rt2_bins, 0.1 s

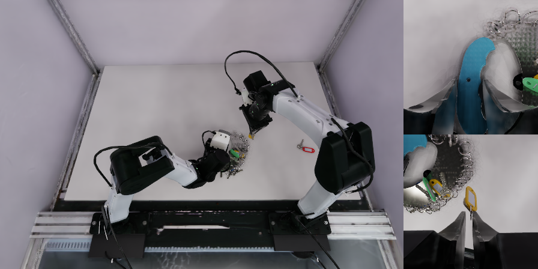R 313 -170 129, 25 11 -96, 41 -91 0, 3. L 291 -37 20, 89 -25 -39, -31 -95 -10, 28. Camera -115 -1 853, 49 3 -87, 0 -100 -3

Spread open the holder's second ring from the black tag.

0 128 128 128 128 128 128 255 128 128 128 128 128 128 217
